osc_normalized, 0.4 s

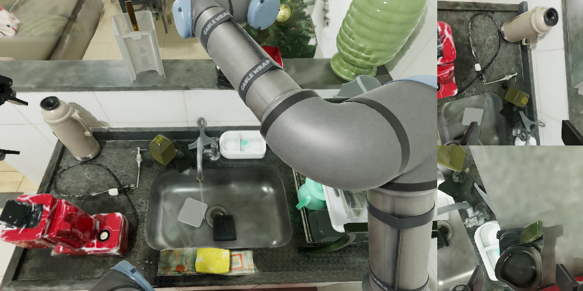R 737 -87 350, 0 0 -100, 94 -33 0, 77. L 367 323 536, 46 -1 -89, 88 -11 45, 87. Camera 83 -30 901, 55 -2 -84, -3 -100 1

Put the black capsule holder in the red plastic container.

[0.004, 0.000, -0.029, 0.000, 0.000, 0.000, -0.74, 0.000, 0.000, 0.000, 0.000, 0.000, 0.000, -0.99]
